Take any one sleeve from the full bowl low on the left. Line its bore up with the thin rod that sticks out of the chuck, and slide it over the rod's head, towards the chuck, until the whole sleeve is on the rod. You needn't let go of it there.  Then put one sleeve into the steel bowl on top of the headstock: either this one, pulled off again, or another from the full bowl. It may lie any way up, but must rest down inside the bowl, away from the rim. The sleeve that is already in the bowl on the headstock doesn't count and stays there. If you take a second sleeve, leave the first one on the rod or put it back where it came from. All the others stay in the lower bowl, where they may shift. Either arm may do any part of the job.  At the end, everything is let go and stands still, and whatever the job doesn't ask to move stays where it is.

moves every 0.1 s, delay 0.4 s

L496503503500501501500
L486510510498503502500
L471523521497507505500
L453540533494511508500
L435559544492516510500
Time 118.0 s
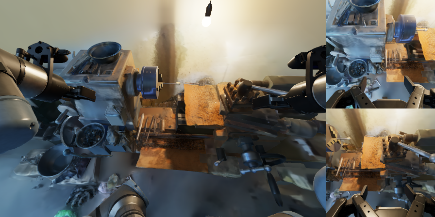C552 R584586316503587549600500493088 L429586329504587548600499494088

L421580552490521513500
L435568542492518510500
L429585544490521511500
L425603543489524512500
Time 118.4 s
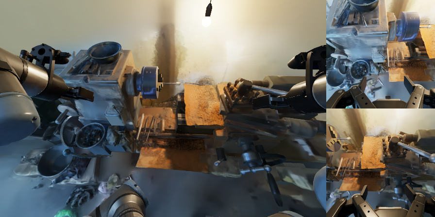C552 R584586316503587549600500493088 L423591334503589546599502489088

L440586533491519510500
L435606532489523511500
L435623528487526511500
L449601521489522509500
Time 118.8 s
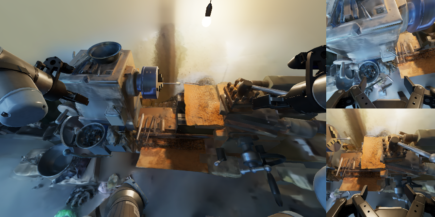C552 R584586316503587549600500493088 L406608345501592539596510472088

L448618516488525509500
L452629509487527509500
L463604505490522507500
L466615499489524507500
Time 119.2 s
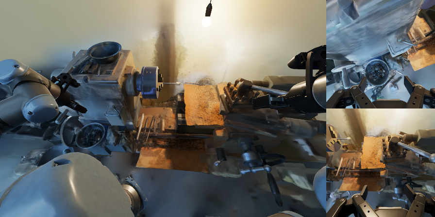C552 R584586316503587549600500493088 L390633354499595531587515454088

L471618493488524506500
L475621487488525505500
L480616483488524504500
L486600482490521503500
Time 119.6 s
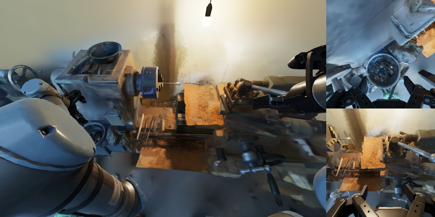C552 R584586316503587549600500493088 L379661357498598521575516435088

L492575484492516503500
L495549489495511502500
L498529493497506501500
L499515496499503501500
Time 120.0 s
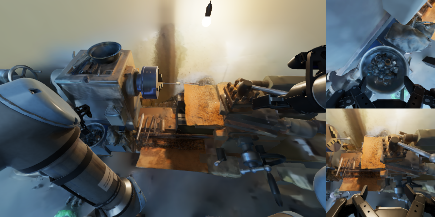C552 R584586316503587549600500493088 L373689355497599513559512420088

L499508498
L499504499
L499502499
hold
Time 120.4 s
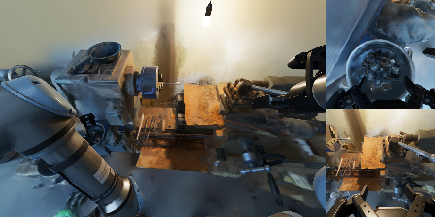C552 R584586316503587549600500493088 L371703352496600508550509414088

hold
hold
hold
L500504500500501499460
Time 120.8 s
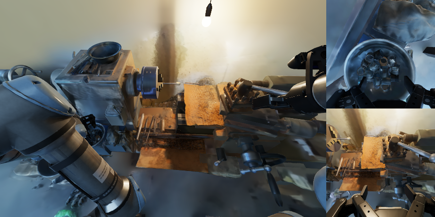C552 R584586316503587549600500493088 L371704352495600508550509414088

L501508500500501499460
L501511501500501498460
L501512501
L501513501501501498460
